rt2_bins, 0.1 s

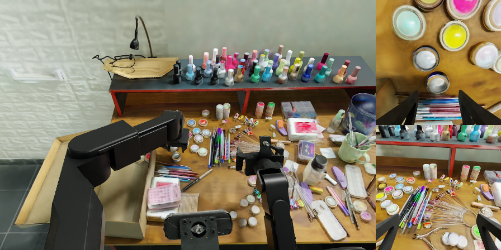R 446 -227 158, 95 1 -32, 1 -100 1, 99. L 550 28 50, 1 -2 -100, -22 -97 2, 51. Camera -42 19 855, 66 -4 -75, -9 -100 -2

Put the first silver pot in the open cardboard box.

0 128 128 128 128 128 128 4 128 128 128 128 128 128 122
